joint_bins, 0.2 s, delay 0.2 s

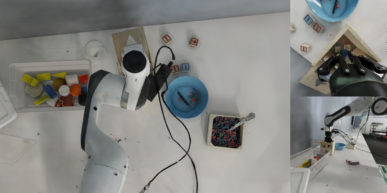R joints 12 31 -27 -92 14 120 -69, 671 -123 92, 0 -1 -100, -78 63 -1, 28. Camera 513 -136 1301, 7 0 -100, -9 -100 0

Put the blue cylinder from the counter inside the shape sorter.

127 129 129 128 129 128 127 119
